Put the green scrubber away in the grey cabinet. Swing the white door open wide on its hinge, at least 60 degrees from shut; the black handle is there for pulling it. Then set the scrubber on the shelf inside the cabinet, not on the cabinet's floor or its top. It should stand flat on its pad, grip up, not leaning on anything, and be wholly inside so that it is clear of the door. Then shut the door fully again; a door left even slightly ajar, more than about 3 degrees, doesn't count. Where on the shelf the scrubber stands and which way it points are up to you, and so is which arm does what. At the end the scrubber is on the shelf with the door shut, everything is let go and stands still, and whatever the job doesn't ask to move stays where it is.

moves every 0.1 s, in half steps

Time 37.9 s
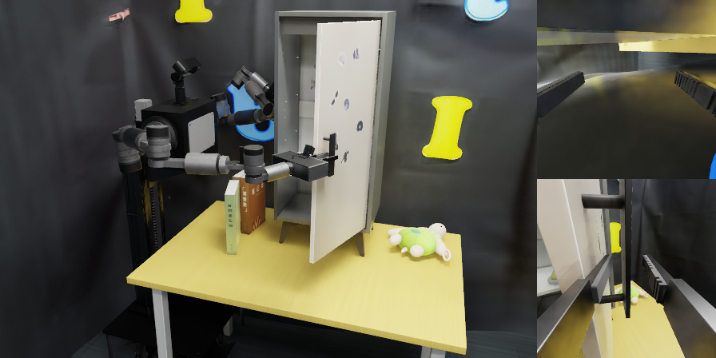C520 R553612617575500566566500425032e425601578 L536622797575562475443578524092e505609765

R510500516500500500490
R511500524500500500490
R506500517500500500495
R492500513
R482500515500502500500
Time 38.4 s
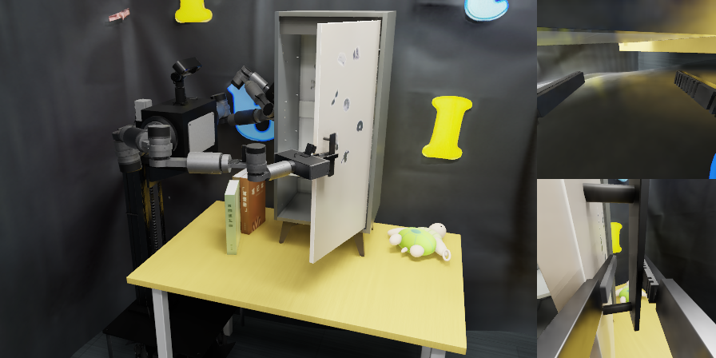C520 R554612621576500565565500424023e425601578 L536622797575562475443578524092e505609765

R479500512
R479500512500504500500
R483500511
R483498512
R482498515500502500500
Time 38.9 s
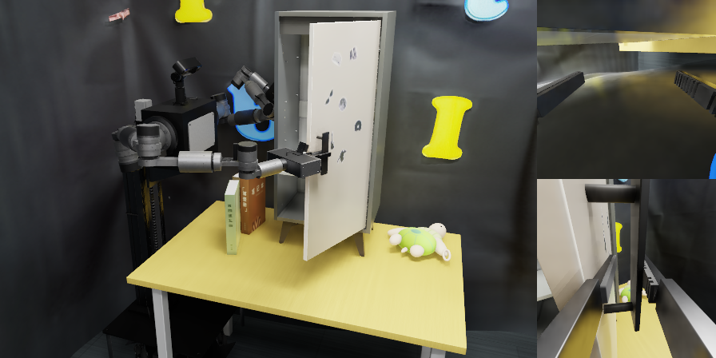C520 R549613625578500563563500422023e419599575 L536622797575562475443578524092e505609765

R480500516
R478500516500504500500
R480500516
R480500516
R480500516500502500500
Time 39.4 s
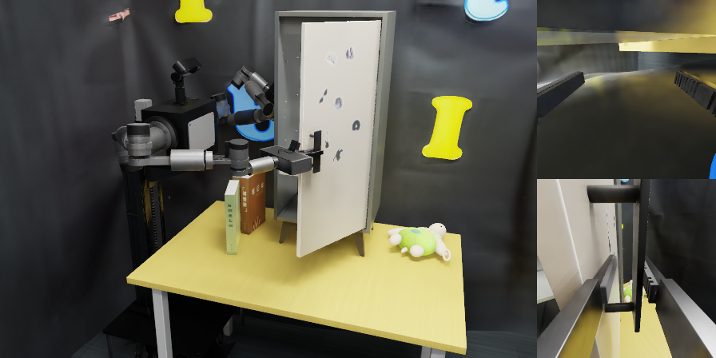C520 R543613630579500562562500421023e413598572 L536622797575562475443578524092e505609765

R490500508
R489498510
R483498517500504500500
R481500519
R483500519
